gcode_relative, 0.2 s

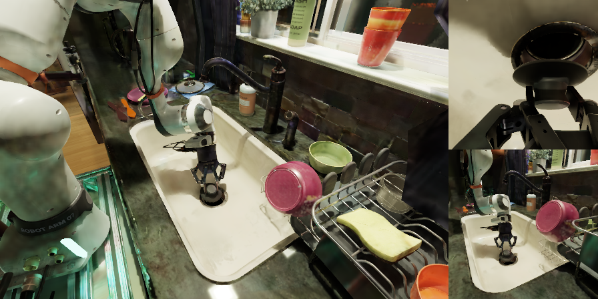R 393 85 -175, -15 -51 -84, 98 -18 -7, 41. Camera 180 -415 452, 37 69 -62, 88 -48 0

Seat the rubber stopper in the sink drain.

G91 G1 X0.1 Y0.3 Z0.0 A0.2 B0.1 C0.1 S1.4
